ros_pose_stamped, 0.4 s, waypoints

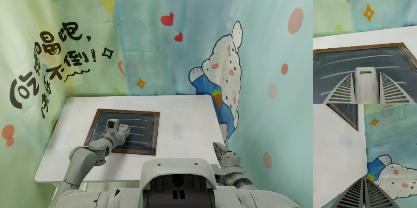R 359 -227 174, 92 9 -39, 39 -5 92, 0. L 532 227 60, 77 -12 -62, -16 -99 -1, 56. Camera -117 32 960, 68 1 -73, -1 -100 -1
right_pose: {position: {x: 0.3586, y: -0.2272, z: 0.1738}, orientation: {x: 0.587, y: 0.592, z: 0.424, w: 0.354}}
right_gripper: {position: 0.0004}
left_pose: {position: {x: 0.5324, y: 0.2266, z: 0.0600}, orientation: {x: 0.898, y: -0.076, z: 0.433, w: 0.033}}
left_gripper: {position: 0.0565}

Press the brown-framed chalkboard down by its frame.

right_pose: {position: {x: 0.3586, y: -0.2272, z: 0.1738}, orientation: {x: 0.587, y: 0.592, z: 0.424, w: 0.355}}
right_gripper: {position: 0.0013}
left_pose: {position: {x: 0.5531, y: 0.0679, z: 0.0653}, orientation: {x: 0.894, y: -0.101, z: 0.434, w: 0.048}}
left_gripper: {position: 0.0543}
